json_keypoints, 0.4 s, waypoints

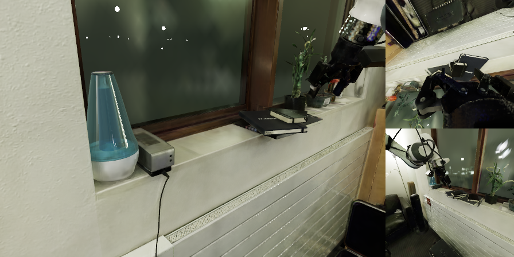R 621 -71 138, 39 -14 -91, 34 94 -1, 88. Camera 317 683 278, 72 -62 -31, -65 -76 0
{"arm": {"points": [574.5, -53.6, 247.2, 603.3, -121.8, 138.4, 639.6, -20.1, 137.8]}}

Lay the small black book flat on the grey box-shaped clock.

{"arm": {"points": [616.7, -59.2, 234.7, 650.1, -132.5, 130.7, 692.3, -33.1, 130.2]}}
